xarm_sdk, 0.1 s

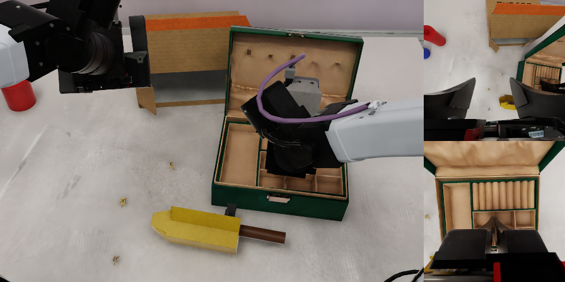R 289 -138 61, 72 -12 -68, -13 -99 3, 3. L 327 147 210, 75 -6 -65, 2 -99 12, 82. Camera -246 -5 699, 67 0 -74, 1 -100 1
right.set_servo_cartesian([289.3, -138.0, 61.1, 177.4, -47.0, -5.6])
right.set_gripper_position(32)
left.set_servo_cartesian([327.4, 147.3, 210.5, 169.9, -48.5, 8.6])
left.set_gripper_position(850)

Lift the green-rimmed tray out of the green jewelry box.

right.set_servo_cartesian([290.3, -141.0, 82.1, 177.4, -46.6, -5.3])
right.set_gripper_position(0)
left.set_servo_cartesian([327.5, 147.3, 210.6, 169.8, -48.5, 8.6])
